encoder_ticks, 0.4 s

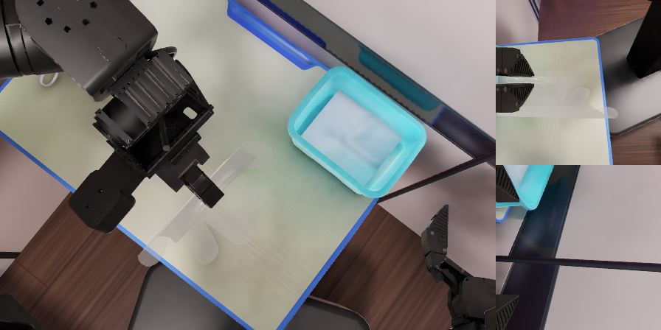R joints 50 -10 -6 -146 -9 16 3, 372 -241 157, 95 12 -27, 14 -99 3, 108. L joints 58 122 61 -121 -4 -54 -55, 260 139 220, -13 -31 -94, 40 85 -33, 8. Camera 189 60 939, 17 5 -98, 30 -95 0
2620,1939,1976,383,1946,2231,2082,108,2712,3434,2744,667,1998,1432,1419,8

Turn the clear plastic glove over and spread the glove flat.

2620,1939,1976,383,1946,2231,2082,108,2804,3399,2762,818,1828,1291,1542,0
